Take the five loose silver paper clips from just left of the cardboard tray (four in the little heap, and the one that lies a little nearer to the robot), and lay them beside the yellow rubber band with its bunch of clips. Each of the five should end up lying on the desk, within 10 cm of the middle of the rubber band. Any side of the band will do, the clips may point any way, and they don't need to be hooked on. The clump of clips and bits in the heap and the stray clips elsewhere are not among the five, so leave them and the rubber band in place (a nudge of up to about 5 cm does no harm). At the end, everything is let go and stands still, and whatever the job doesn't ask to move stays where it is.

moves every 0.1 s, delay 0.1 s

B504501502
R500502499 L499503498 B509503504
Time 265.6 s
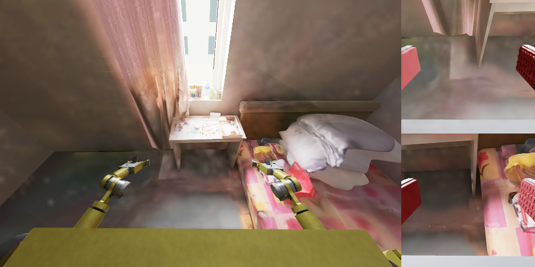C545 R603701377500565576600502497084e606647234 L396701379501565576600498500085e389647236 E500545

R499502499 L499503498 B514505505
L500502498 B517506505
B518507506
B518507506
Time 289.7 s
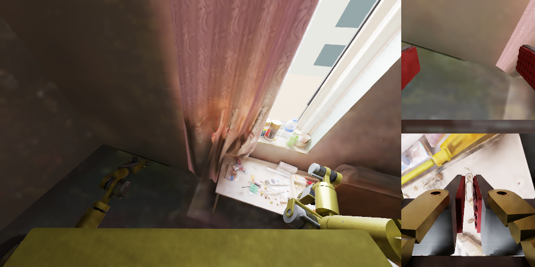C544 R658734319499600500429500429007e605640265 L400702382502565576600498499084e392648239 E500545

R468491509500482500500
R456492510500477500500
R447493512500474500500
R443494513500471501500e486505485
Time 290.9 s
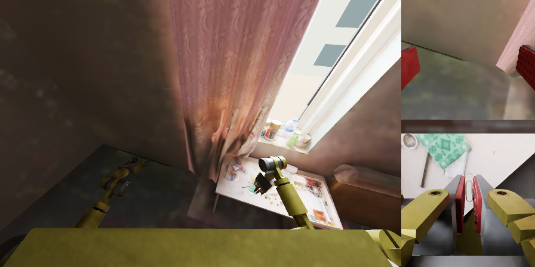C544 R594724335500600500548501412007e593644259 L400702382502565576600498499084e392648239 E500545

R451493512500477500500e503495519
R458494510500482500500e507494520
R465495509500487500500
R471496507500494500500
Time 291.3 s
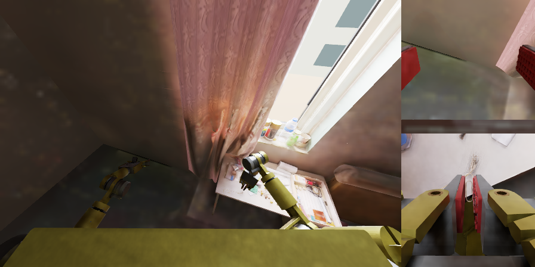C544 R574722339499600500573500431007e593642266 L400702382502565576600498499084e392648239 E500545

R476496506
R483498504e508496512
R489499503e515497512
R498499502
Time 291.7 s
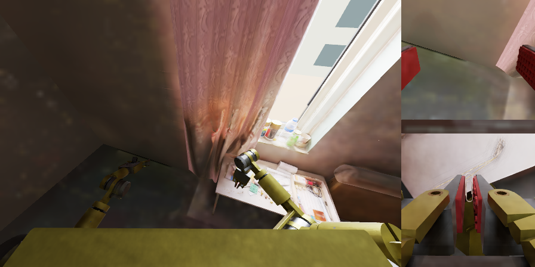C544 R564721342499600500575501434007e591640271 L400702382502565576600498499084e392648239 E500545

hold
hold
hold
R497505504500499500500
R494510510
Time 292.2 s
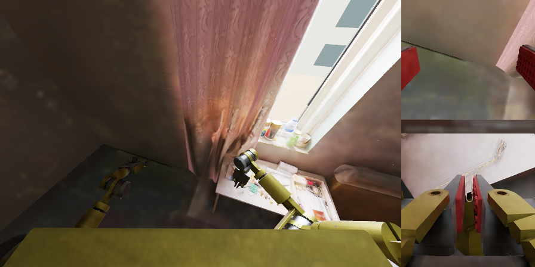C544 R563721342499600500575500434007e593639273 L400702382502565576600498499084e392648239 E500545

R490518518500496500500
R486524524500494500500e500481532
R488530521500494499500e500479532
R493533518500493499500
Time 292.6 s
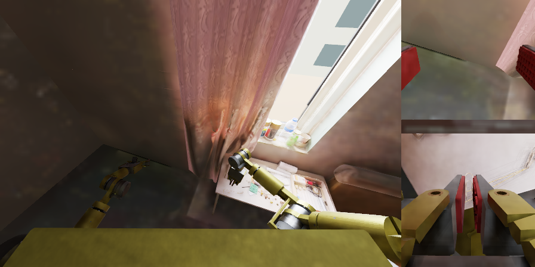C544 R558730350499600500579501439007e592633282 L400702382502565576600498499084e392648239 E500545

R497529509500495499500
R501525501499496499500
R499517502
R501512500
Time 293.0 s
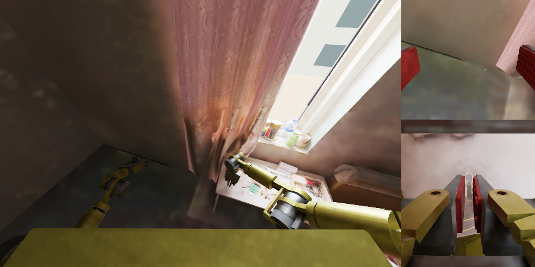C544 R557742354500600500584500445007e588627290 L400702382502565576600498499084e392648239 E500545

R500506499500500500514e504497505
R500501499500500500513e506500502
R502500501500499499510
hold
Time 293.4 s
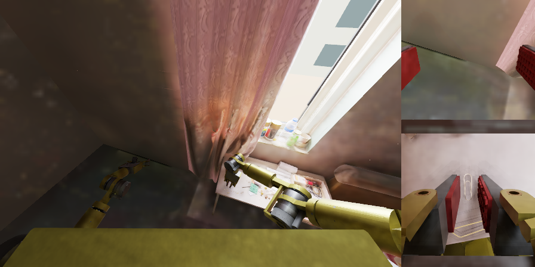C544 R556744354500600499584500446017e588625292 L400702382502565576600498499084e392648239 E500545

hold
hold
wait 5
R500493500
R500486500
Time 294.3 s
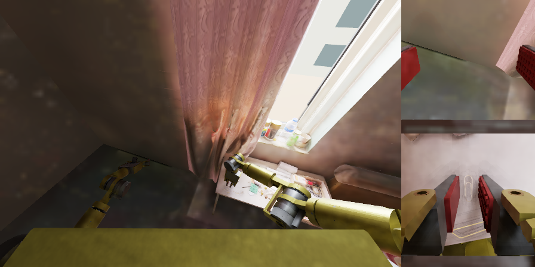C544 R556744354500600499584500446018e589625292 L400702382502565576600498499084e392648239 E500545

R504478499
R508471498
R520477497501506501500e531512489
R534487494501510501500e536512487
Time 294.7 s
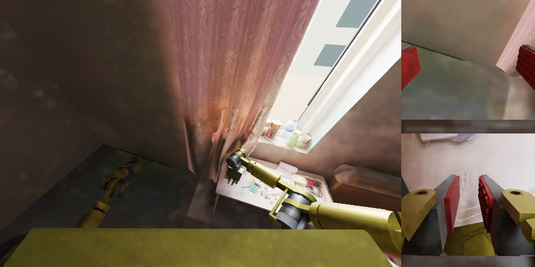C544 R558734354500600499584500446018e593628289 L400702382502565576600498499084e392648239 E500545

R550495492501513499500
R554499490500516500500
R558501488500518500507
R559500488500520500507
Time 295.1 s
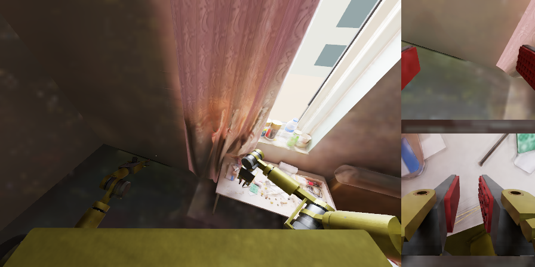C544 R580731350499600500569501428019e610635280 L400702382502565576600498499084e392648239 E500545

R561501487500521500511
R561501487500522499508
R560501487499522499511
R560500488500522500508
